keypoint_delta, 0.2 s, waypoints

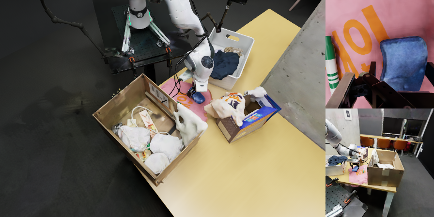R 203 1177 724, -7 100 6, 70 0 71, 78. Camera 1221, 0 89 46, 100 0 0

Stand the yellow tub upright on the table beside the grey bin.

R479434527523501489498502486
